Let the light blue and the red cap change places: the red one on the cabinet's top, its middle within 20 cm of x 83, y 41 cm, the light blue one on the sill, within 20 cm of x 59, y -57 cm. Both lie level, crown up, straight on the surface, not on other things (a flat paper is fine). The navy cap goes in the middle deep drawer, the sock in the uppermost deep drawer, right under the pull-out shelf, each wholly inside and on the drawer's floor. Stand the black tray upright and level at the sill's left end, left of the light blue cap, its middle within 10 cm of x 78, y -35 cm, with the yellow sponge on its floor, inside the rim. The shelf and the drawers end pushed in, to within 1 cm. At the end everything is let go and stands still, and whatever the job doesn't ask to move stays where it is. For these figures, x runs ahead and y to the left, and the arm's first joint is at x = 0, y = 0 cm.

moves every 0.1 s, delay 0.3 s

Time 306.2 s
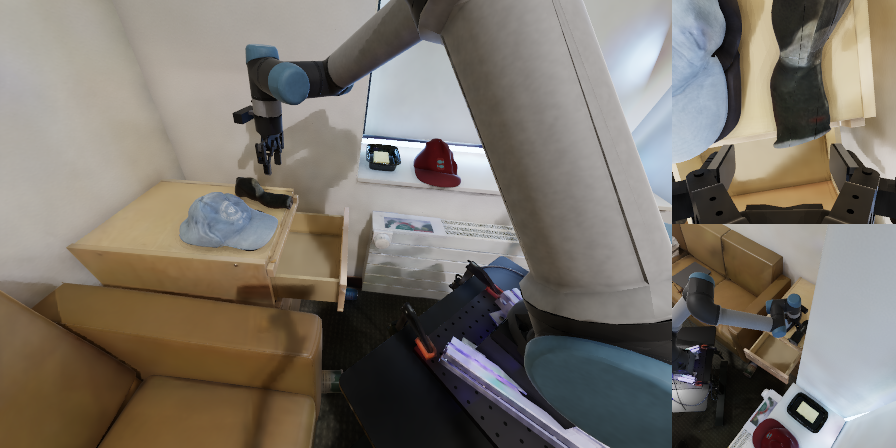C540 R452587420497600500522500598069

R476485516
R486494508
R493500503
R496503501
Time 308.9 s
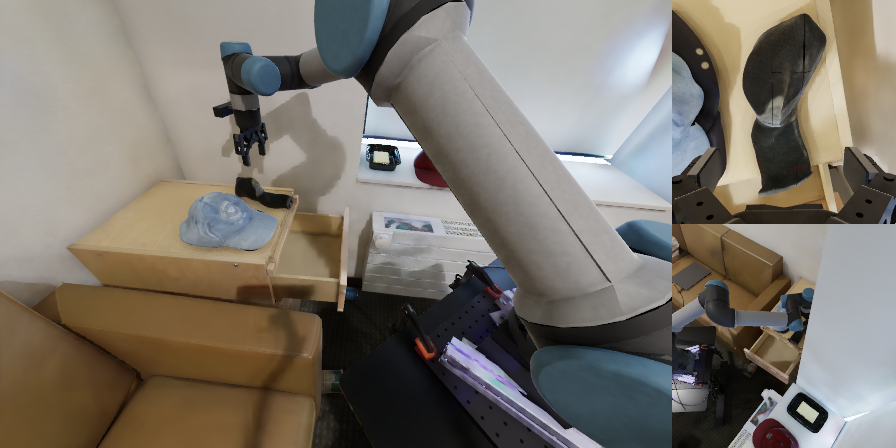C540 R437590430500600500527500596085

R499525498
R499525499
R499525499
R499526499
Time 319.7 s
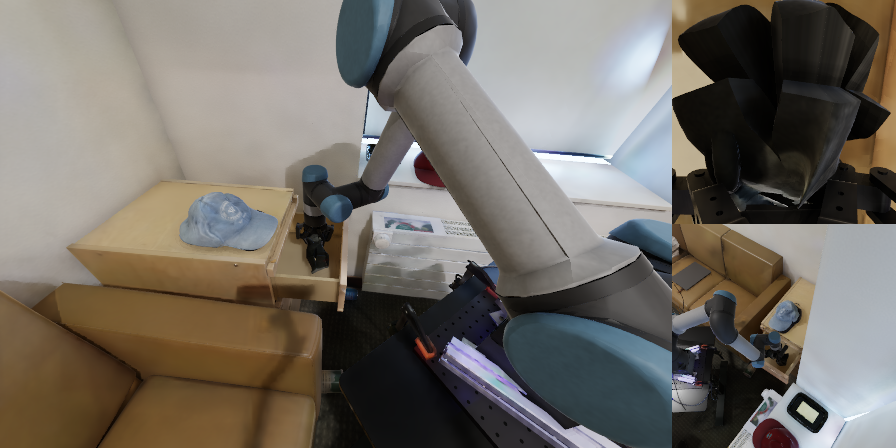C540 R489659403500600500600500497040

R501507496
R500505497
R500504498
R500502499
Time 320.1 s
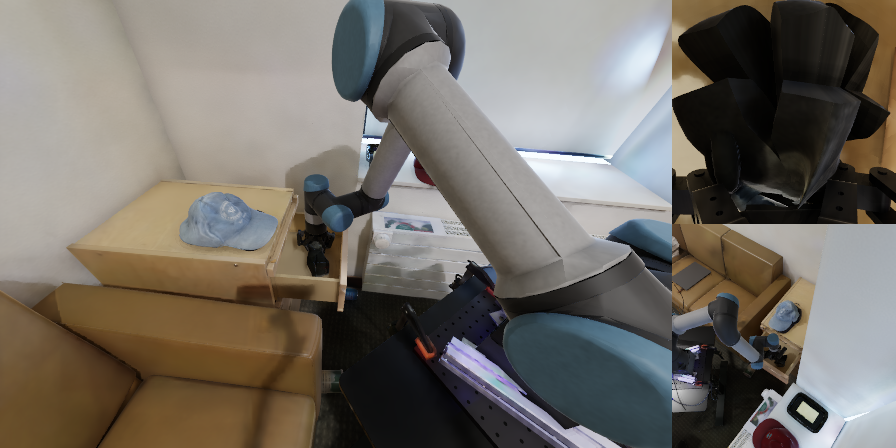C540 R489664401500600500600500495040

hold
hold
hold
hold
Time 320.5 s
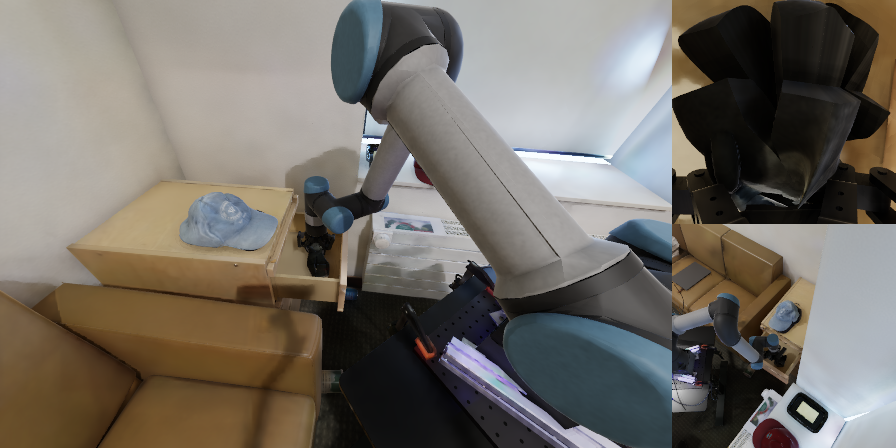C540 R490666400500600499600500494040

R499505501
R500511501
R500517500
R500521500
R500518500
R500514500
R500508500
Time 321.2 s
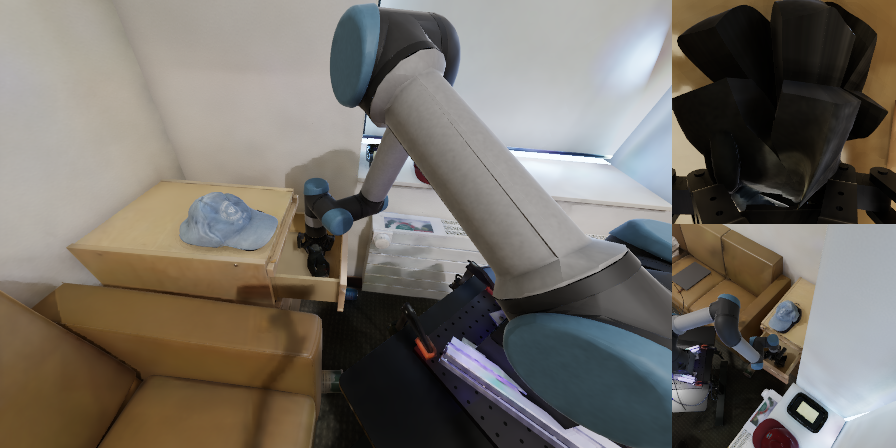C540 R490667401500600499600500495040

R501505499500500499540
R501503498500500499540
R501503498500500499540
R501503498500500499540
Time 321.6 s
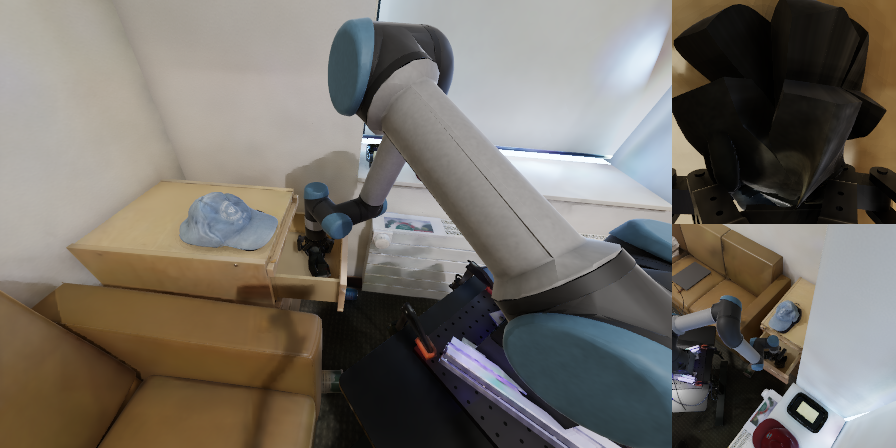C540 R489671401499600500600501495039

R501503498500500500540
R501502499500500500527
R501501499500500500512
R501500499500500500506
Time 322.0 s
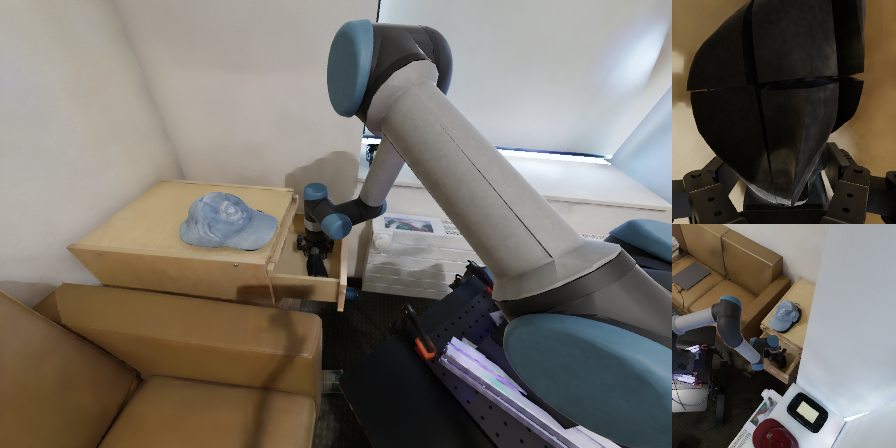C540 R489671401500600500600500495058

hold
hold
hold
hold
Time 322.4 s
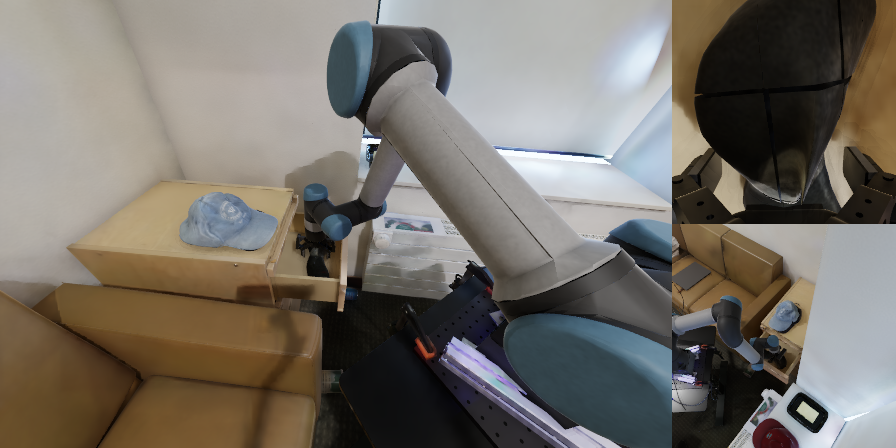C540 R489672401500600500600500495084

hold
hold
hold
hold
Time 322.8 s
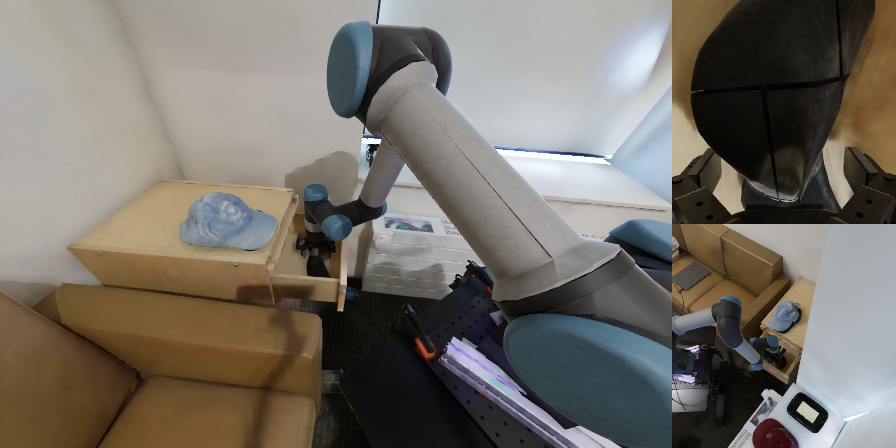C540 R490672400500600500600500495085

hold
R500479502
R500459502
R500440501
R500428501
R500441500
R500458500
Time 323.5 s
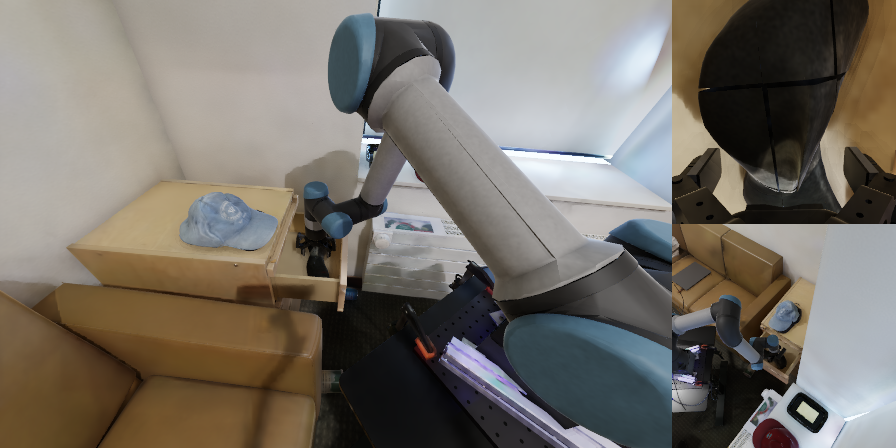C540 R490668400500600500600500495085

R500475500
R500487500
R500494500
R500497500
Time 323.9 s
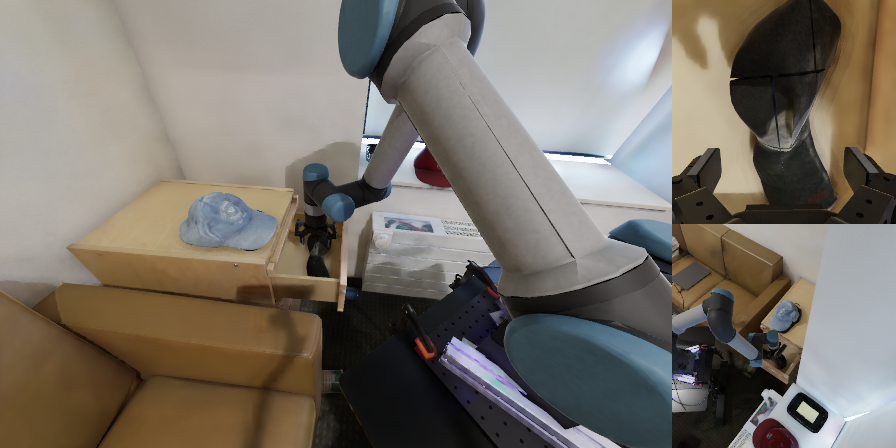C540 R489654400500600500600500495085

hold
hold
hold
hold
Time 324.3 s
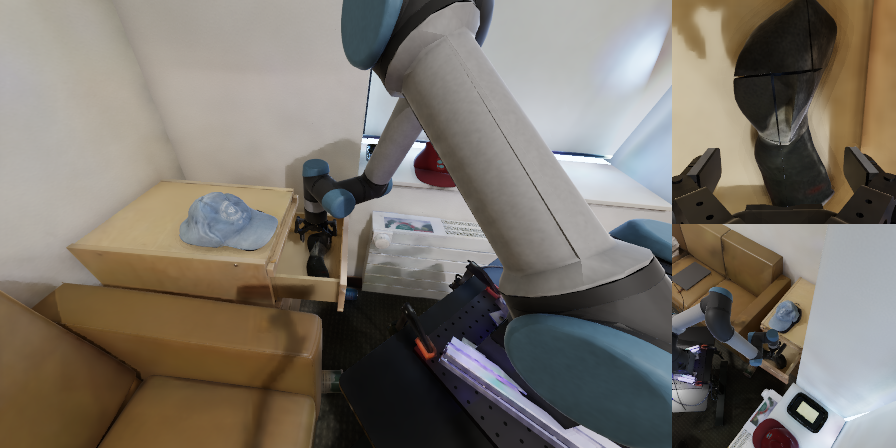C540 R490652400500600500600500495085

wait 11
R508478498
R516456496
R519452494500500502483
R520455492500500505483
R518464491500500507465
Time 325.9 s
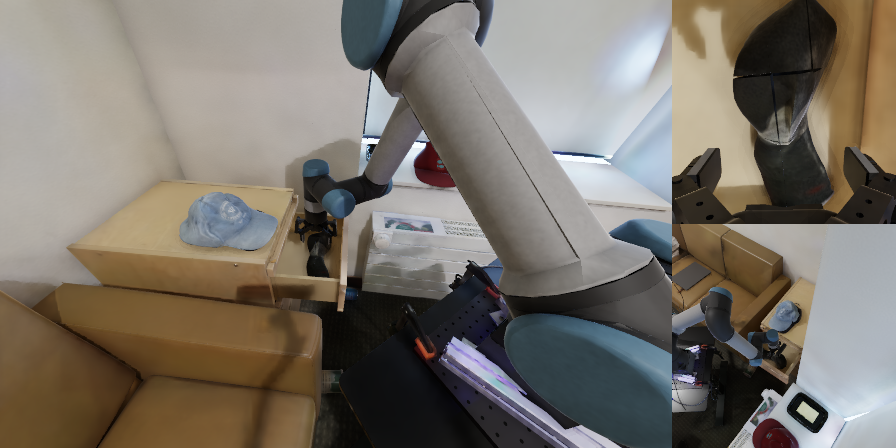C540 R490651400500600500600500495085

R516473490500500509465
R515479489501500510460
R515482488501500510464
R515485488501500511460
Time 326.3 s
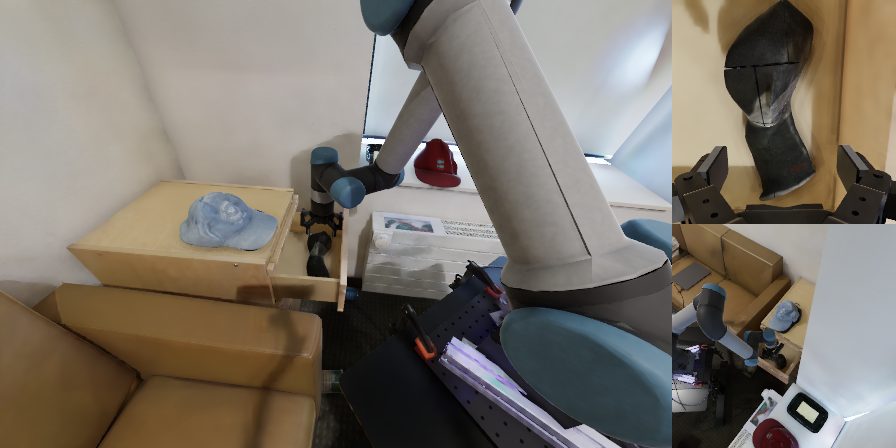C540 R494642399498600500600502495076

R516486487501500511465
R513489490501500508473
R514491491501500508466
R515492491501500508476
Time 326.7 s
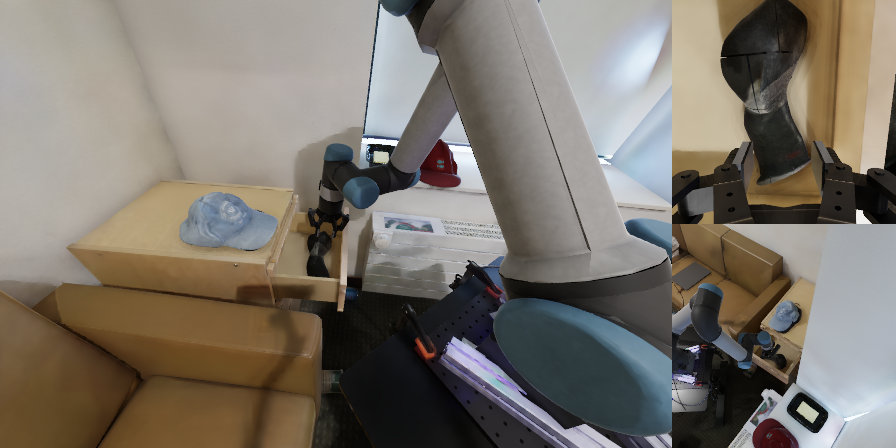C540 R498637396489599500599511495038

R517493490501500508484
R514493492501500507485
R515494492501500506494
R516495492501500506500
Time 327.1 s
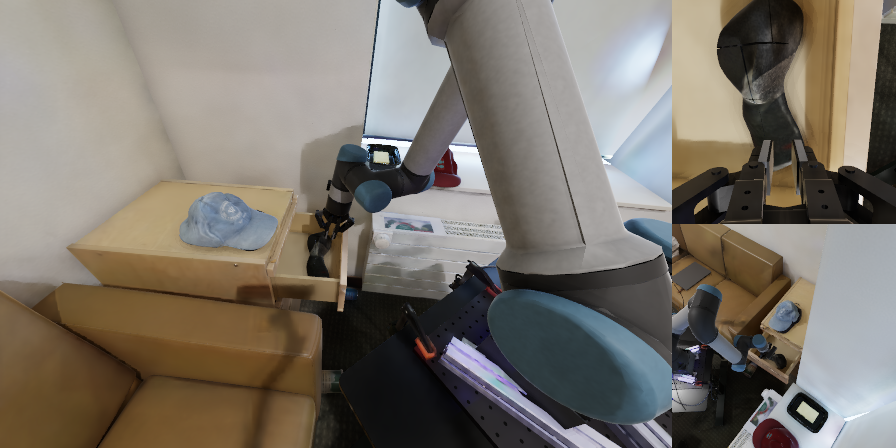C540 R502636393482598500598518495011

R518496492501500506500
R520497491501500506500
R521498491501500507499
R522498491501500507499
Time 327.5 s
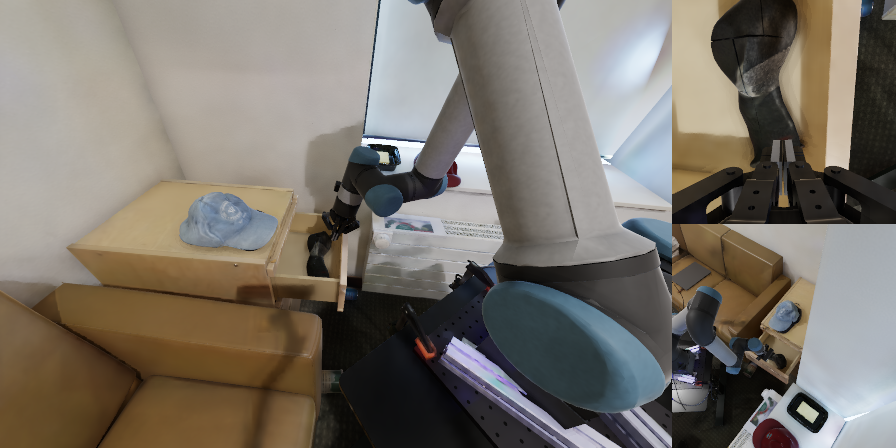C540 R506635391477597500597523495001

R522498491501500507499
R521498491501500506499
R520501491501500506499
R520504491501500506499
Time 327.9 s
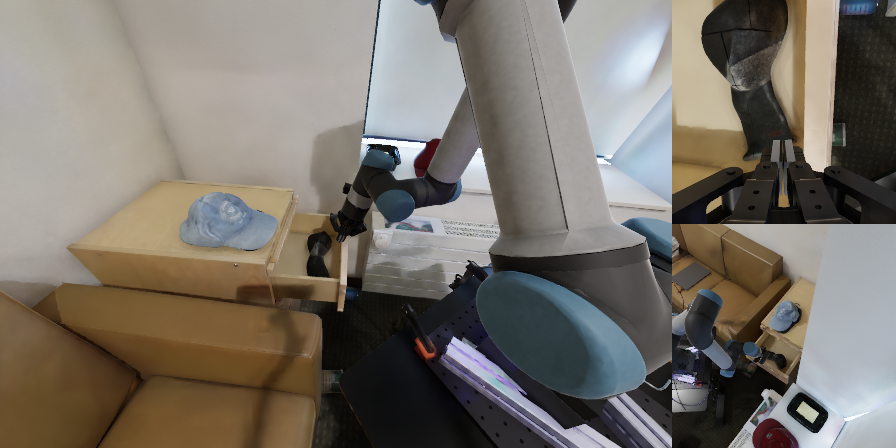C540 R511635389472596501596528495001

R520507491500500506499
R520508490500500506499
R520509490500500506499
R520510490500500506499
